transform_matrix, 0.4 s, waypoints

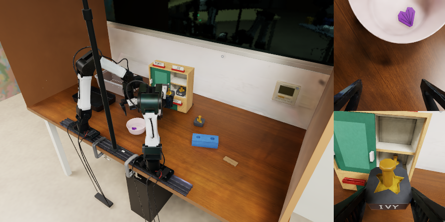R 369 -80 188, 97 20 -14, 21 -97 7, 60. L 268 118 55, -13 -23 -97, -87 50 0, 81. Camera -598 -742 901, 67 47 -57, 57 -82 -1
right matrix: 0.123 0.214 0.969 0.369 0.101 -0.974 0.202 -0.080 0.987 0.073 -0.141 0.188; gripper: 0.060
left matrix: -0.481 -0.867 -0.127 0.268 -0.837 0.498 -0.227 0.118 0.260 -0.003 -0.966 0.055; gripper: 0.081

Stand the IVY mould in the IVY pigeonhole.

right matrix: 0.041 0.120 0.992 0.398 0.027 -0.992 0.119 -0.082 0.999 0.022 -0.044 0.218; gripper: 0.020
left matrix: -0.481 -0.867 -0.128 0.268 -0.837 0.498 -0.227 0.118 0.260 -0.002 -0.966 0.055
